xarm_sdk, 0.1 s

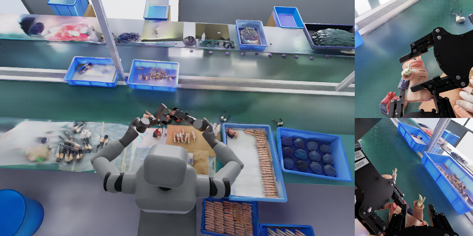R 558 13 124, 54 78 -33, 83 -41 37, 40. L 533 30 83, 55 -61 -58, -74 -67 0, 52. Camera -167 -36 1328, 49 0 -87, 5 -100 2
right.set_servo_cartesian([558.5, 13.2, 124.2, 131.6, -60.0, 107.8])
right.set_gripper_position(483)
left.set_servo_cartesian([532.6, 30.2, 82.9, -180.0, -54.7, -47.9])
left.set_gripper_position(624)

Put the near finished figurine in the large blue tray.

right.set_servo_cartesian([562.5, 19.8, 121.2, 132.1, -60.4, 107.8])
right.set_gripper_position(477)
left.set_servo_cartesian([532.6, 30.5, 83.1, -179.9, -54.8, -48.0])
left.set_gripper_position(134)
